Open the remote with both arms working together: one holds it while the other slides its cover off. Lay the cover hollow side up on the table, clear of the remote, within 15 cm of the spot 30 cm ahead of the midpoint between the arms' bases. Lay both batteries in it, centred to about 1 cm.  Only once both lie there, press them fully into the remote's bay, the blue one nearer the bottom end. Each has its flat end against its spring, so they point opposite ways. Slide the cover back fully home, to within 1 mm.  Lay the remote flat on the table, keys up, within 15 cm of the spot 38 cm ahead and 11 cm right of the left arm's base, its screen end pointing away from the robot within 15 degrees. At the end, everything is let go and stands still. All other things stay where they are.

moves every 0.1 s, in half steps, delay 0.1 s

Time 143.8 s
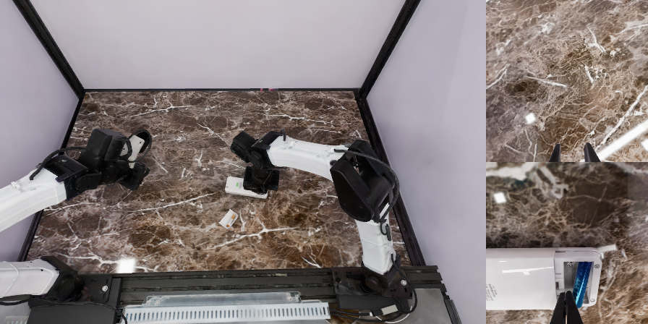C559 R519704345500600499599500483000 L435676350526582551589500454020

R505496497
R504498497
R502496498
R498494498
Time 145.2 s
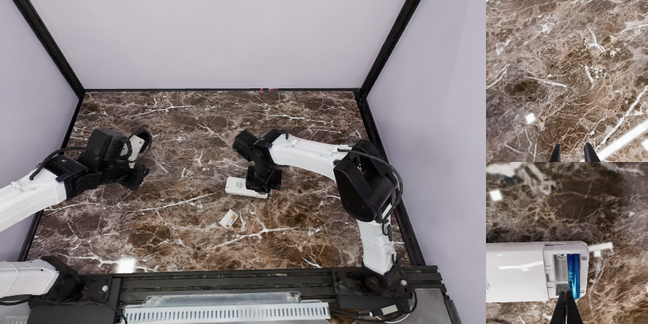C559 R521702344502600497599498484000 L435676350526582551589500454020

R509490504
R509500504
R510510500
R510516498
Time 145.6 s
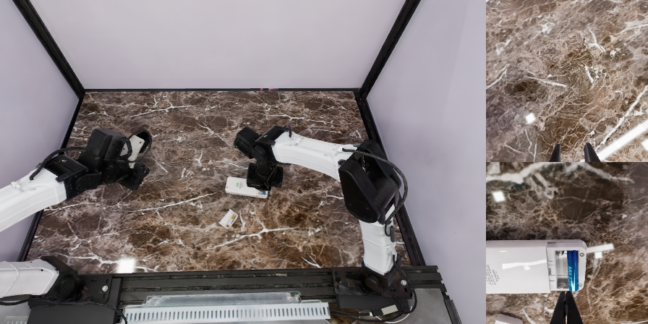C559 R521700345501600498599499484000 L435676350526582551589500454020

R506514499
R503510504
R501508504
R501508504
R501508504
R501508504
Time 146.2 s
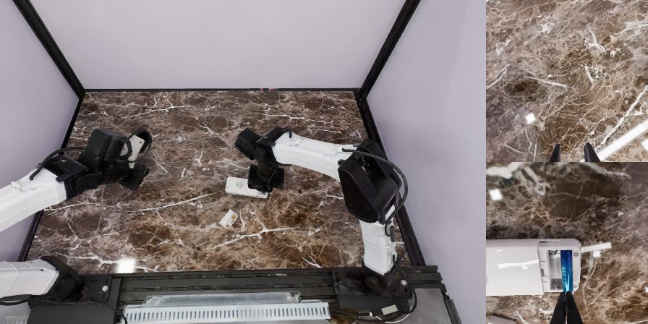C559 R523701344502600497599498484000 L435676350526582551589500454020

R501506504
R498504502
R496502503
hold
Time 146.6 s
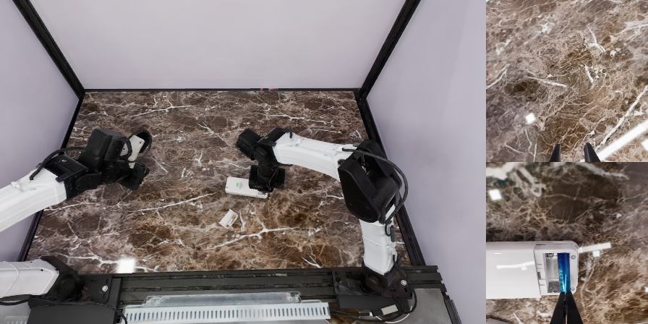C559 R523702344502600497599498484000 L435676350526582551589500454020

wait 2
R496504501
R496506503500500502500
R496506503
R496506501
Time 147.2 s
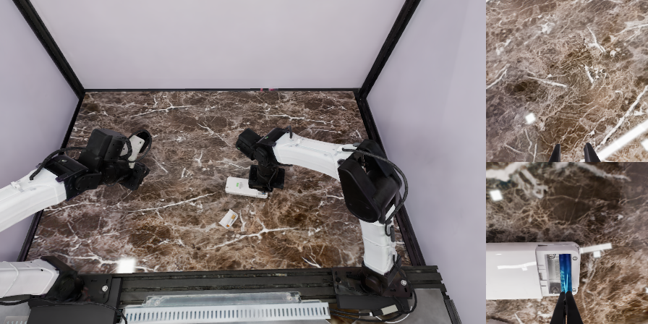C559 R522702345501600498599499484000 L435676350526582551589500454020

R500506498
R502506498
R502506498
R502506498
R502504498
R502504498
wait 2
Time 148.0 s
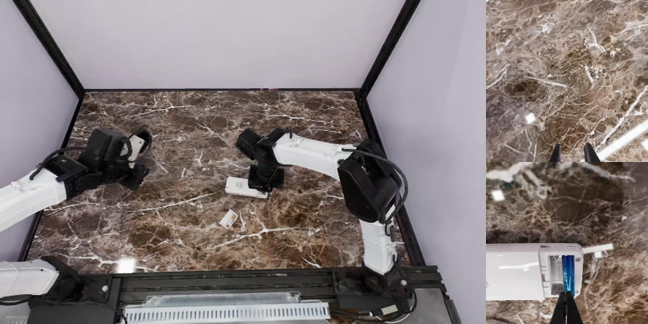C559 R522702345500600498599499484000 L435676350526582551589500454020

hold
R502504500
R504506499
R504510499
R504512499
R500516500
R500520500
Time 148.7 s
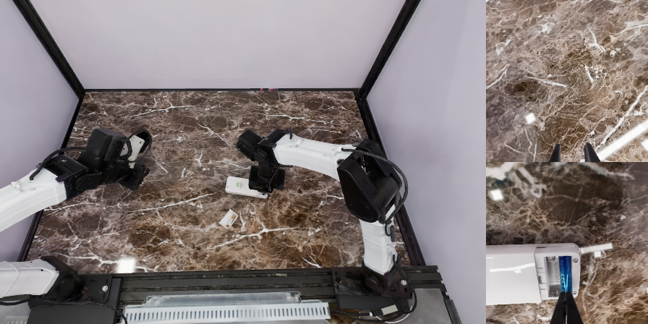C559 R523703344501600497599499484000 L435676350526582551589500454020

R500524502
R500528502
R500528502
R500534502
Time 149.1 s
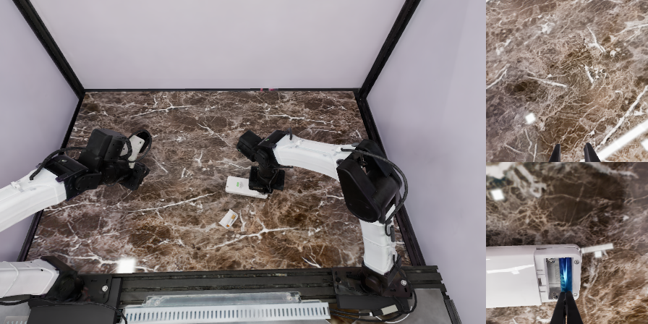C559 R523704344500600497599500484000 L435676350526582551589500454020

R500538502
R500538502
R500532502
R500532502
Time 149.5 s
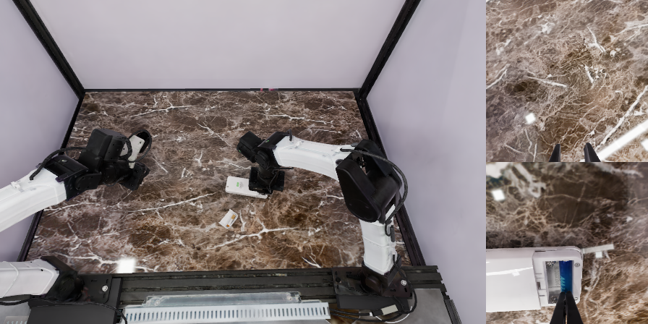C559 R523705344500600498599500484000 L435676350526582551589500454020

R500532502
R502532502
R500532502
R502532502
R500532502
R500532502
R502532502
R500532502
R502532502
R500532502
R500532502
R502532502
R500532502
R500522502
R500512502
R500502502
R500494500
R500476500
R500458500
R479438488496508501500
R462422471491514504500
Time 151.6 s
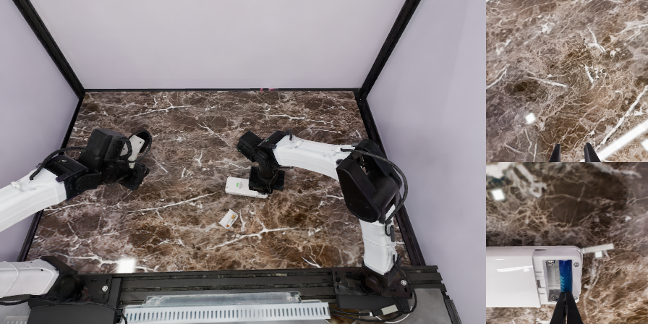C559 R522703344500600497599499484000 L435676350526582551589500454020

R441432451485524505500
R429452431479530506500
R432474424474532503500
R436496423472534502514
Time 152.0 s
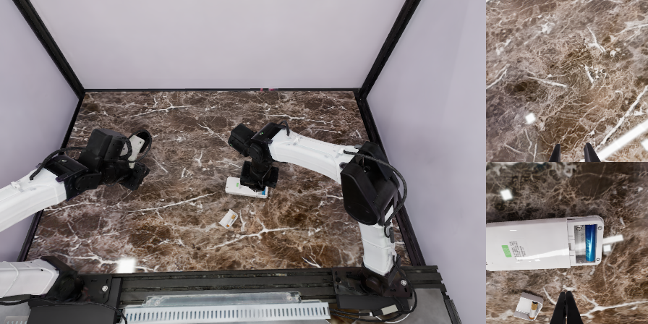C559 R512694339494600493597504475000 L435676350526582551589500454020

R444510432471534500514
R449510439476532501513
R451504447478528502500
R462498463486520501500
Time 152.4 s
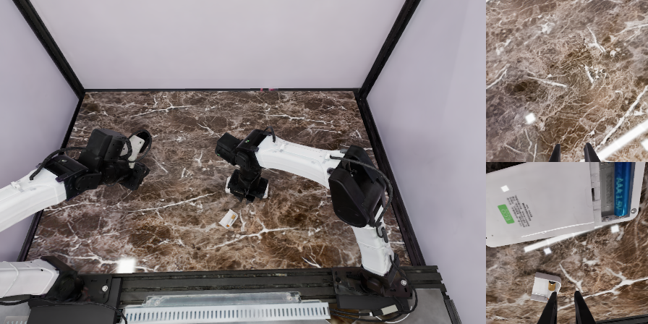C559 R505696331492598483593501462014 L435676350526582551589500454020

R468500472488516502500
R473506475490514500500
R475510474490512500500
R473512477492510500500
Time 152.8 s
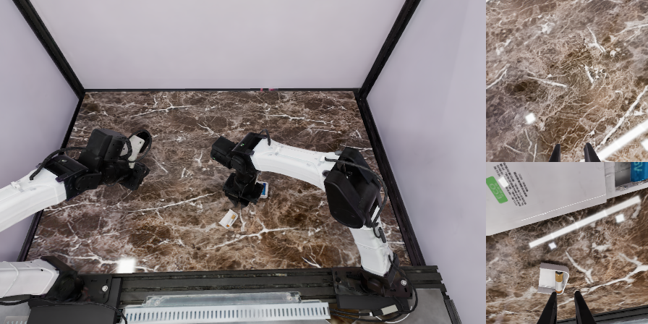C559 R503697328490597479590499456014 L435676350526582551589500454020

R471510479494510501500
R472508481495508503500
R470508483495508503500
R472508483495508503500
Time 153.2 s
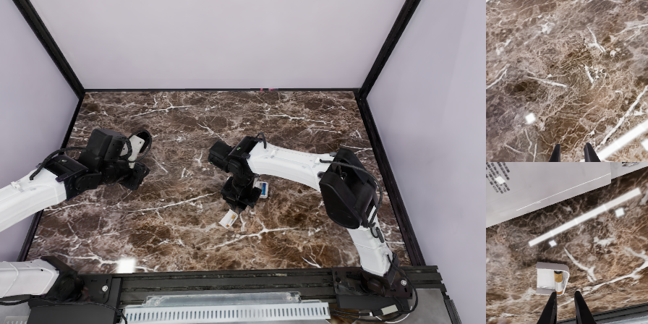C559 R501699326490597477588498453014 L435676350526582551589500454020

R476508484496506503500
R479502488
R484500489
R487500488
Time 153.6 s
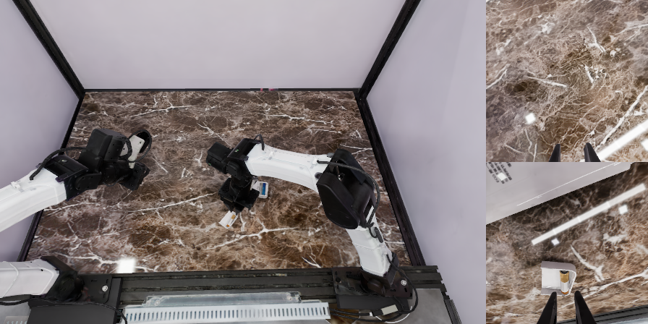C559 R499700326488596476588499452014 L435676350526582551589500454020

R489500488
R491500487
R492500489
R495500493
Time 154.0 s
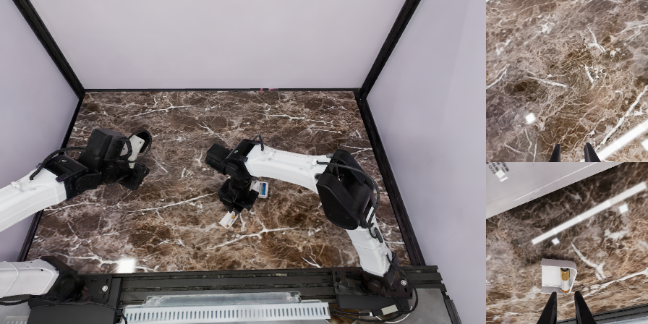C559 R499699324488596476587499452014 L435676350526582551589500454020

hold
hold
hold
hold
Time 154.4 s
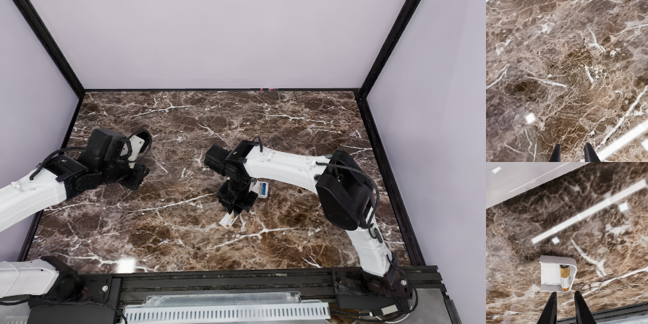C559 R498700324488596475587498451014 L435676350526582551589500454020

R499498504
R497498505
R497498505
R498498502
hold
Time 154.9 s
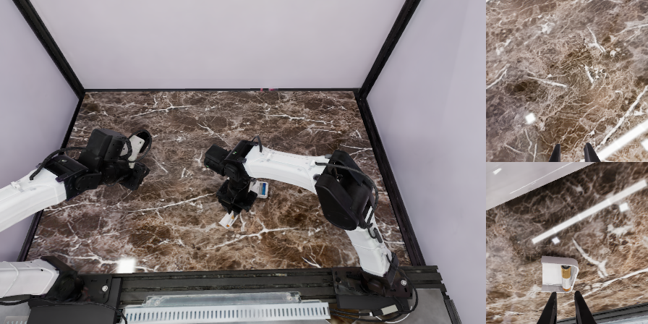C559 R498700324488596476587498451014 L435676350526582551589500454020

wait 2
R500506500
R498514498
R496520499
R495526497498498498500
R499524494
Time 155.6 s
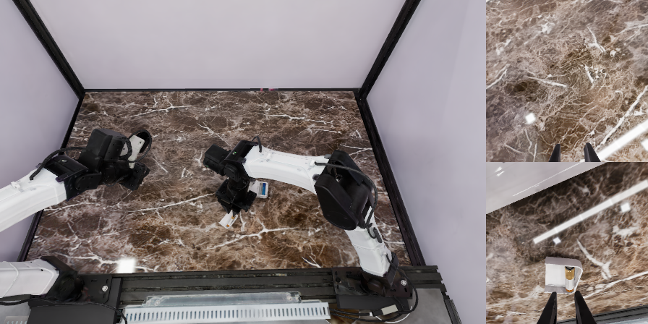C559 R497701324487596476587499451014 L435676350526582551589500454020

R501518494
R499508494
R499508494
R499514494
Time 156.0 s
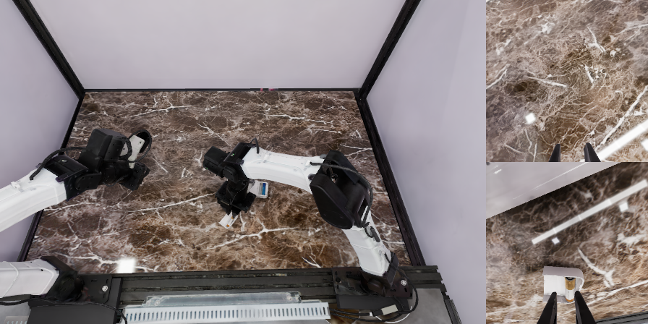C559 R497703324488596475587498451014 L435676350526582551589500454020

R501516494
R503522493
R505526493
R509526492
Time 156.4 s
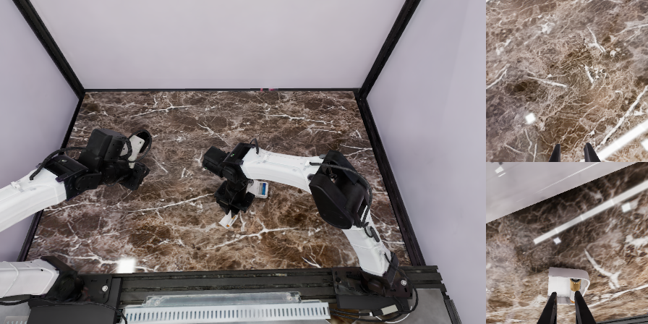C559 R496704325487596476587500451014 L435676350526582551589500454020

R510524490
R510520490
R510516490
R510516490
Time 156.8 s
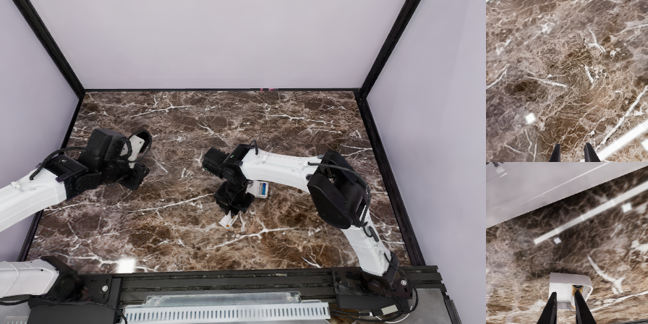C559 R496705325487596476587500451014 L435676350526582551589500454020

R510516490
R510516490
R510516490
R510514490
R510514490
R510514490
R510514490
R510514490
R511514492
R511514492
R510514490
R510514490
R511508492
R511504492
R511500492
R511494492
R509492494
R509488494
R509488494
R509488494
R509494494
R509500494
R509502494
R509508494
R509514494
R509516494
R511516494
R513516491
R513516491
R513516491
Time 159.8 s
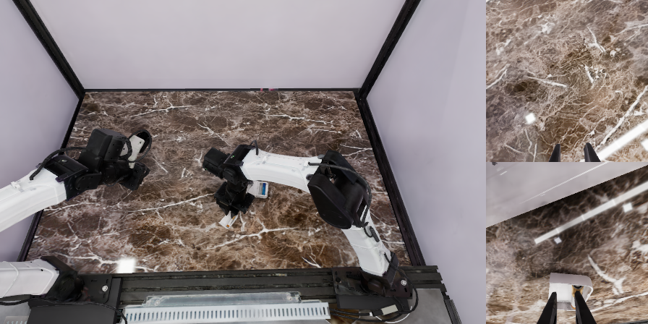C559 R496705325486596476587500451014 L435676350526582551589500454020

R513516491
R513516491
R513516491
R513516491
R513516491
R513516493
R513516493
R513516493
R513514493
R513516491
R513514493
R513510491
R513506493
R513500493
R511496494
R509492494
R509488494499502496500
R509488494
R509488494
R509494494
R509500494
R509502494
R509508494
R509514494
R509516494
R511516494
R511516494497500495500
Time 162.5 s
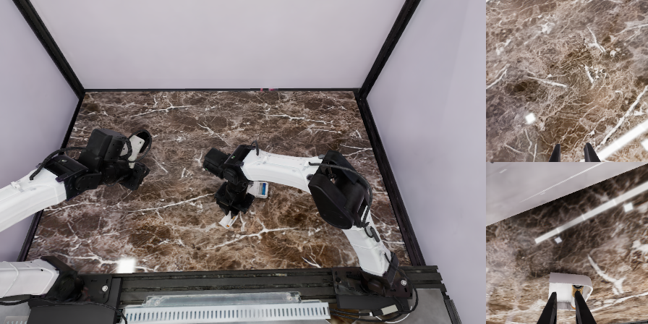C559 R496705325486596476587501451014 L435676350526582551589500454020

R511516492497500495500
R511516492497500495500
R511516494497500495500
R511516494497500495500
R511516492497500495500
R511516492497502495500
R511514492497502495500
R511516494497500495500
R511516492497500495500
R511516494497500495500
R511516494497500495500
R513516493497500495500
R513516493497502495500
R511510494497502495500
R511504494497500495500
R511500494497500495500
R511494494497500495500
R509490492504502491500
R508486490512502487500
R507484484523502481500
R506482480532502477500
R508480480534502477486
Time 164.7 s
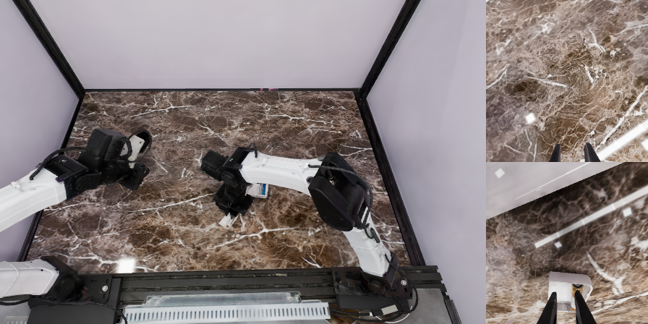C559 R495705323490598483588500452014 L435676350526582551589500454020

R509478486535504479486
R514478499526506485494
R516478511518508488500
R518476519513508493500
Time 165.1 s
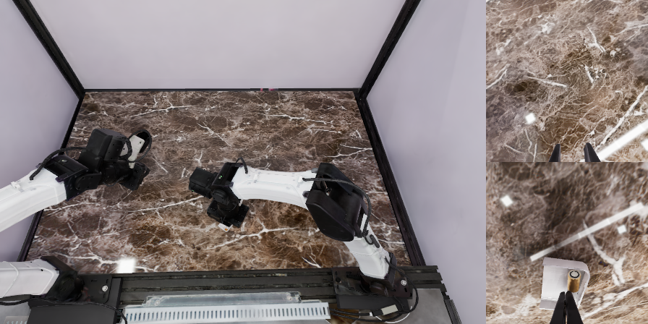C559 R494705318497600493588499453000 L435676350526582551589500454020

R518476517509506494500
R516484517507506496500
R515490515507506496500
R513498512505504497500
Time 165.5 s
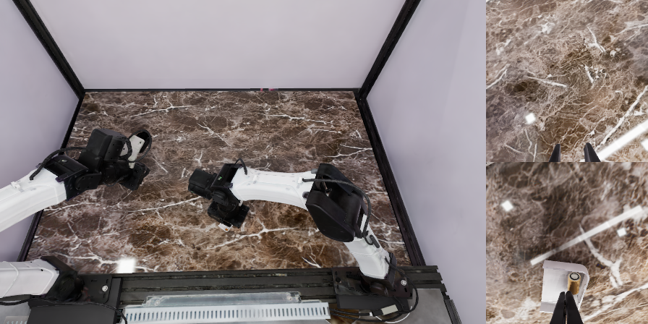C559 R495705319499600495588499452000 L435676350526582551589500454020

R510506510505502497500
R506502511506502499500
R500498512506502501500
R498494513507502503500
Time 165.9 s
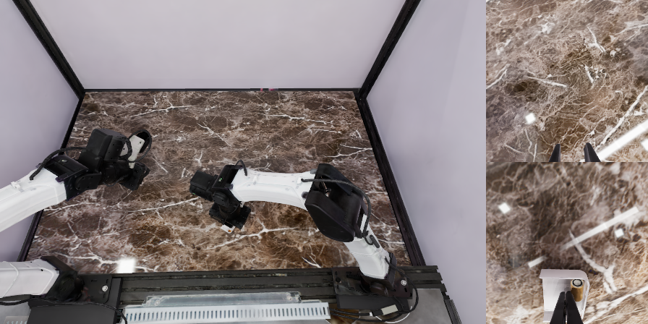C559 R496707319501600495588497452000 L435676350526582551589500454020

R499494515505502503500
R499492515505502503500
R498490513
R498490509
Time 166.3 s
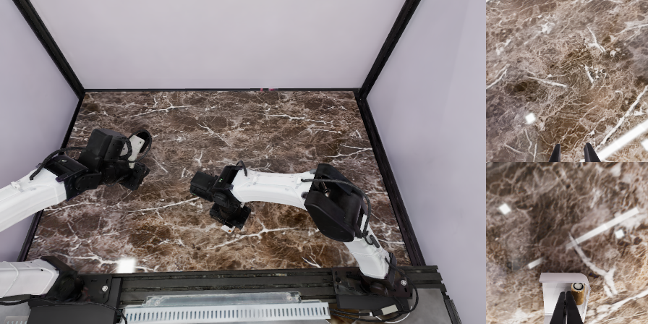C559 R497707319501600496588497452000 L435676350526582551589500454020

R497490507
R495490507
R493490507
R489492508
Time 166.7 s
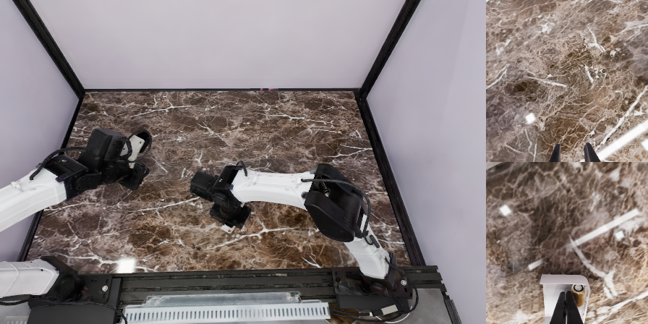C559 R497707320501600497588497452000 L435676350526582551589500454020

R485490509
R484490509
R484492509
R489496506
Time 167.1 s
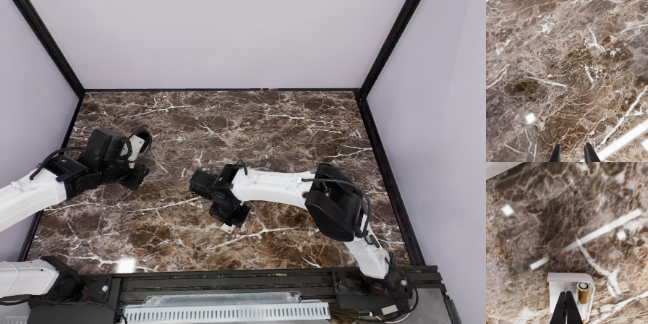C559 R496706320499600497587499452000 L435676350526582551589500454020

R493500504
R495500503
R495500503
R495502503
R498504500
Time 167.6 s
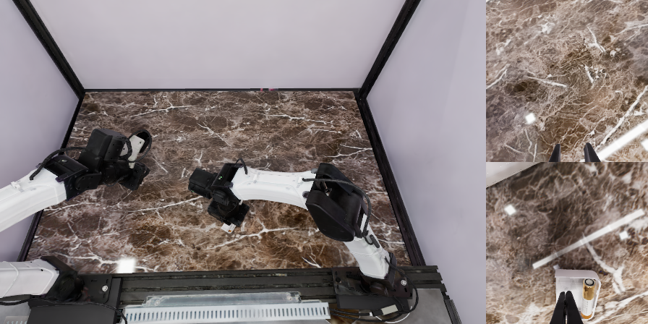C559 R494705321498600498587501451000 L435676350526582551589500454020

R504502497
R509500496497500495500
R507492496
R505484497
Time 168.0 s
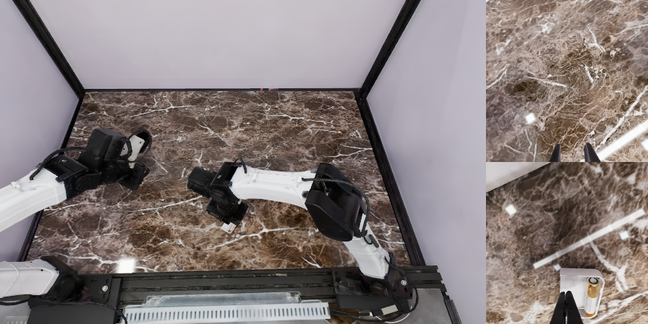C559 R494705321498600498587500451000 L435676350526582551589500454020

R506480499494500499500
R510478498488500502500
R510486500479500508500
R510494500472498514500
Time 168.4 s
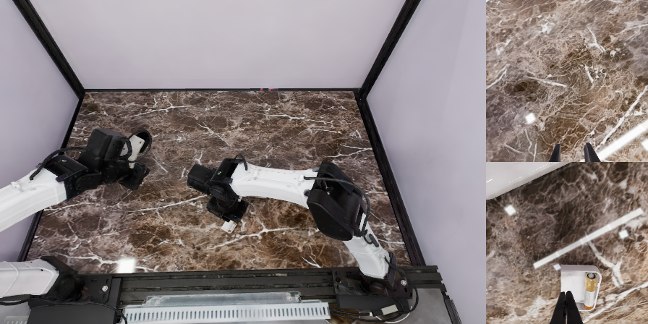C559 R495703323498600496586499450000 L435676350526582551589500454020

R507500496469496516500
R506502491467494519514
R506506487467492519514
R502508479473492516513
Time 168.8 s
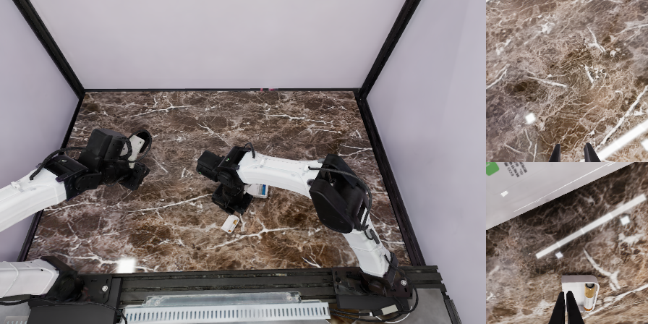C559 R497702326492598484585499448013 L435676350526582551589500454020

R500508478482492512500
R497508476487492507500
R497508476491492506500
R496506480493492505500
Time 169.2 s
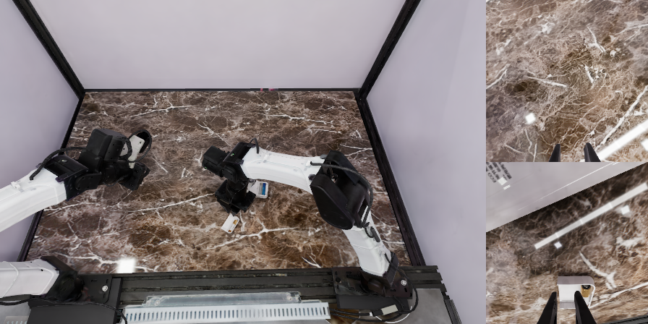C559 R497703326489597478586498449013 L435676350526582551589500454020

R496506482493494505500
R497504486495494503500
R496500491
R497498495
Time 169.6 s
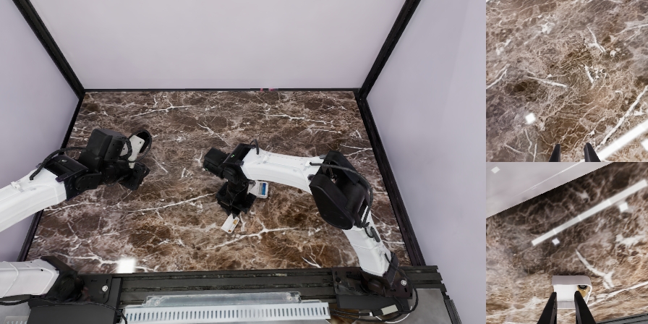C559 R497703324489596475587498451013 L435676350526582551589500454020

hold
hold
hold
R503498493507500496486
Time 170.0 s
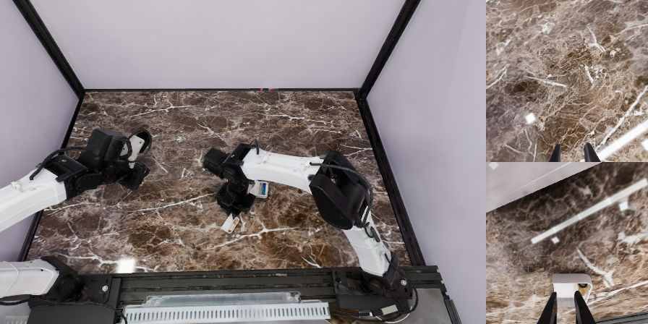C559 R497703324488596475587498451013 L435676350526582551589500454020

R503498485517498493486
R505494475528494486494
R504484469538492484500
R501472475540494488500
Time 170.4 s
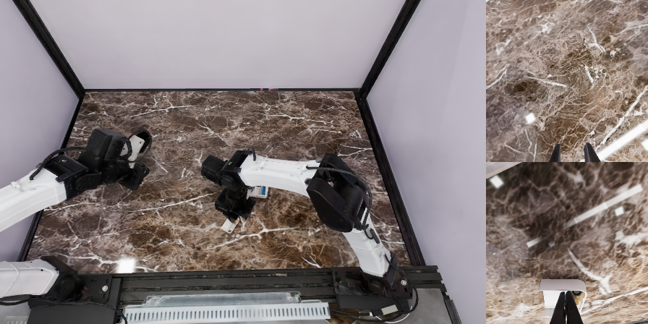C559 R498707318495598480590495456000 L435676350526582551589500454020

R504464487541498490500
R503468504531504494500
R505474515524506497500
R505480517516508499500
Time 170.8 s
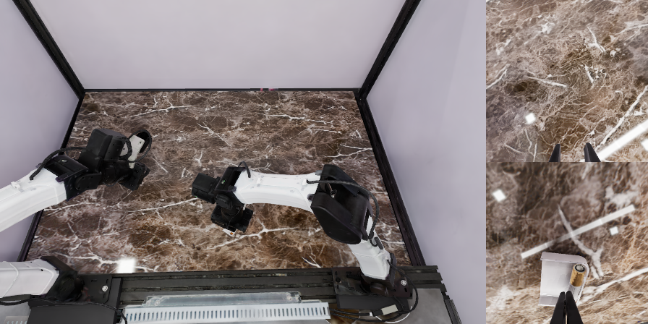C559 R498705315500600492591496459000 L435676350526582551589500454020

R504480518513506502500
R501484514511506502500
R501492514511506502500
R500500512509506502500
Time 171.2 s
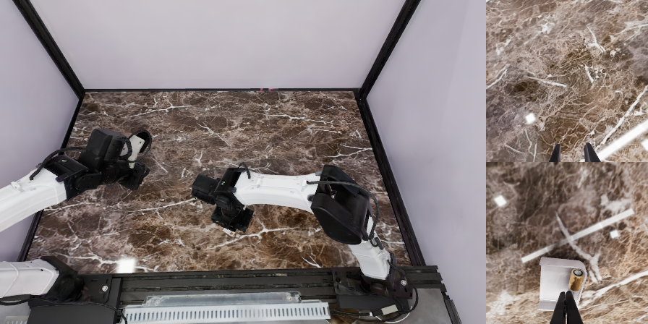C559 R498705315501600494591497458000 L435676350526582551589500454020

R500508510509504502500
R500504508507504503500
R498498509507504503500
R498492509506502501500
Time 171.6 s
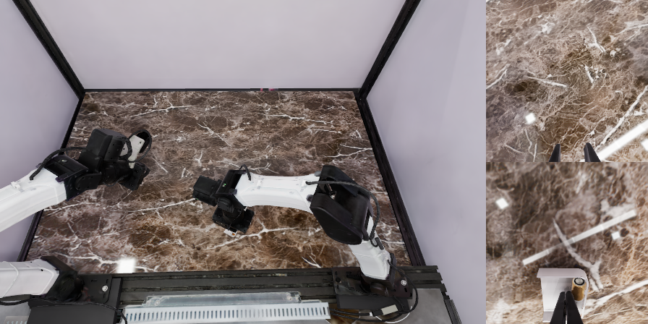C559 R499707316500600495590497457000 L435676350526582551589500454020

R498492509506502501500
R499492506
R497492507
R499492504
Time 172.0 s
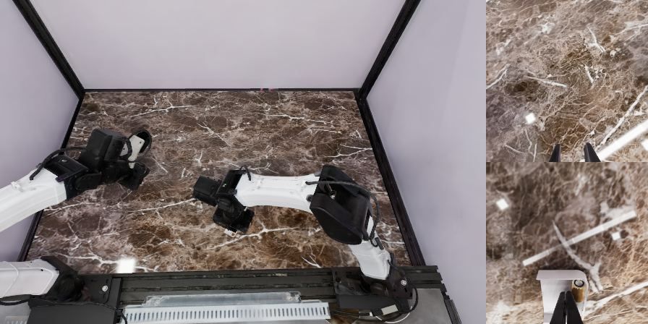C559 R499707316501600496590497457000 L435676350526582551589500454020

R498492502
R495492503
R491492504
R488494502
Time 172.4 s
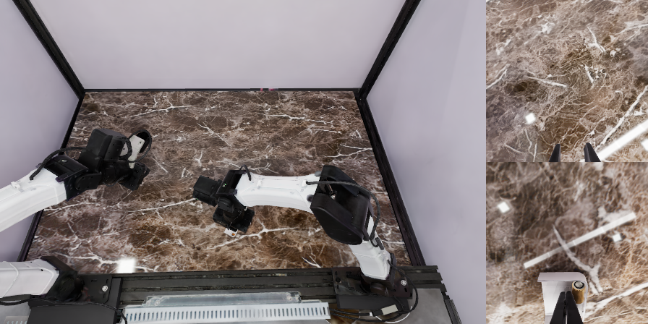C559 R499707317501600497590498456000 L435676350526582551589500454020

R483494505
R483494505
R486496503
R492502500
